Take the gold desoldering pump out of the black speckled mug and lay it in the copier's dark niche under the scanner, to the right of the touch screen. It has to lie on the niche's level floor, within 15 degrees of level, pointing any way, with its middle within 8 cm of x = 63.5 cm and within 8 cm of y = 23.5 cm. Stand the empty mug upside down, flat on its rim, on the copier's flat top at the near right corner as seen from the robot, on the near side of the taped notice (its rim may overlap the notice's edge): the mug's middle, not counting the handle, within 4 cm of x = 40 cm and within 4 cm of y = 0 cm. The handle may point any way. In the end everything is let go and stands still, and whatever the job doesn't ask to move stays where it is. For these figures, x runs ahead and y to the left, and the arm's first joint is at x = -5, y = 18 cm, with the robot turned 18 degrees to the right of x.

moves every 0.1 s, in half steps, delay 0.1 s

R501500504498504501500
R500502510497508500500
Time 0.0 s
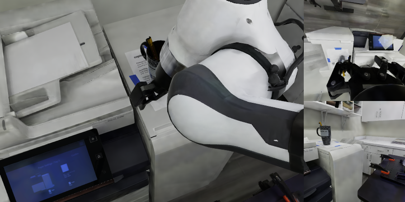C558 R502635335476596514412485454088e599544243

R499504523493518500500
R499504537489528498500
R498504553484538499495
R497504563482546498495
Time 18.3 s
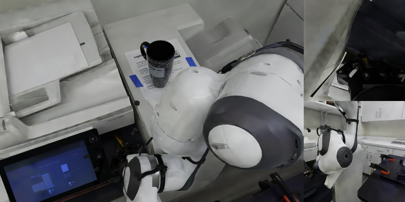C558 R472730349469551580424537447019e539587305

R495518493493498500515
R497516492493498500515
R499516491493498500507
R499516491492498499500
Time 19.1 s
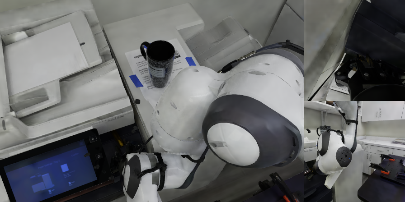C558 R472731349469553579424536446033e539588306

R497502495
hold
hold
hold
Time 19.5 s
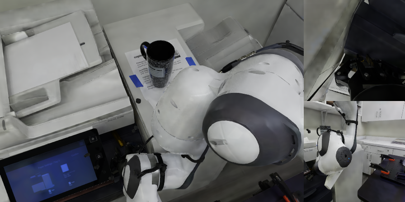C558 R471732349469554578424536445033e539589306

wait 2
R504496495
R504494488501498502500
R508488470504496502500
R512482455505494504500
R522474434509492506500
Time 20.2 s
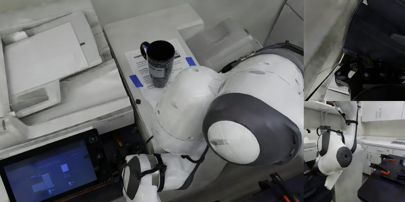C558 R471732347468554578425536444033e539589306

R527466420511490509500
R534454413513490515500
R539442409513492518500
R533444436511494516500
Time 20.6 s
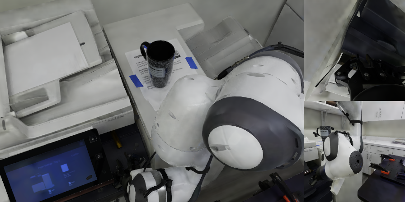C558 R474731334462551578427536441033e538587304

R538428449508502521500
R546412461506510525500
R554392472503522532500
R561378479501532533500
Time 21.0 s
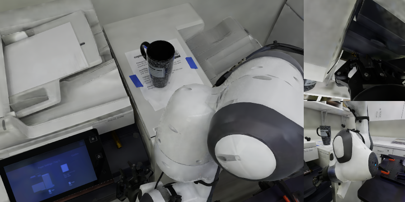C558 R478726327460547579424531443033e538583300

R560370492500538534505
R559368500500542534505e561408462
R557368509501544533516e564414465
R558374513501546533512
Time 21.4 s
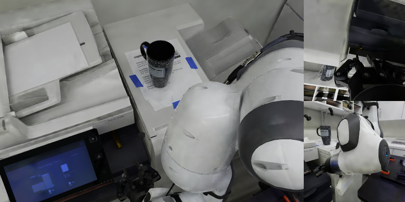C558 R483709324469543585410516459040e544572295

R556374517503544529525
R553370517505542528516
R551360521508534521529
R550352523507528517521
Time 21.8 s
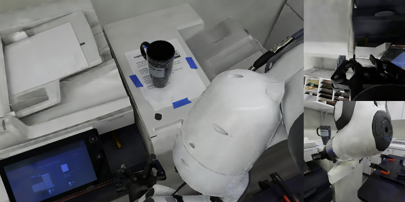C558 R487696326481541589403506477063e551563291

R551364542505522511520
R555378562505516507511
R556410580504512502509
R556440588506510501500
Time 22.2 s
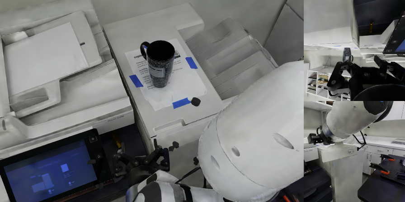C558 R491678335489539591401500488088e562553281

R553464587504508499500
R546480587503506500500
R540486589
R535488593503504500500
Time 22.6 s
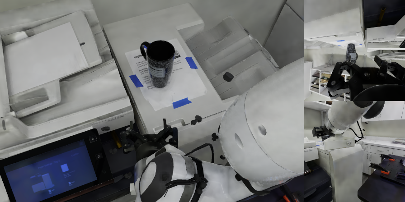C558 R498675348492538592400500491088e568550280

R522486567
R518488568
R516490572500502500500
R519494580
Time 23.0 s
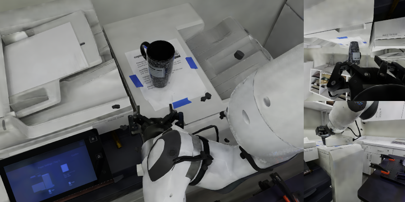C558 R501674359493537592400501493088e570550282

R518496568
R515500560500504500500
R511502551
R506502547
